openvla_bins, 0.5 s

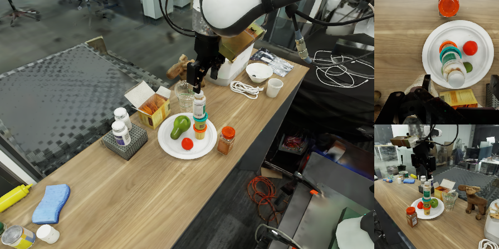R 54 -116 630, 0 65 76, -64 58 -50, 74. Camera 644, 0 -66 -75

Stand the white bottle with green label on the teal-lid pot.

138 130 118 127 128 127 255
